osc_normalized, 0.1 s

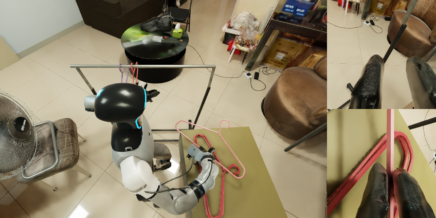R 301 4 815, 10 75 -66, 62 47 63, 6. L 118 342 898, 86 46 -22, 51 -78 35, 21. Camera 73 -269 1584, 8 58 -81, 99 -14 0

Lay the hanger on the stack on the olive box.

[0.000, -0.053, -0.009, -0.042, 0.101, -0.119, 1.00, -0.081, 0.084, -0.002, 0.023, 0.051, 0.142, 0.44]
